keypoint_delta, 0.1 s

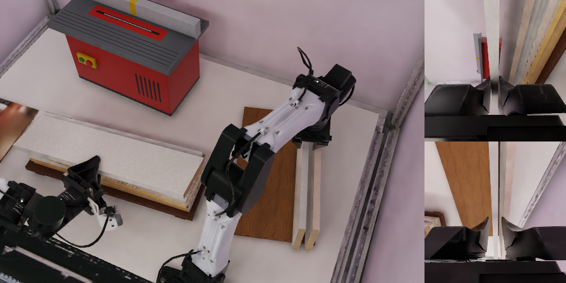R 228 924 655, 9 91 41, 99 -3 -15, 26. L -259 896 567, 63 12 77, 3 98 -18, 15. Camera 1073, 0 82 58, 100 0 0

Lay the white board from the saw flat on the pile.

R500500500504500499495500501 L490526500487489512491519505
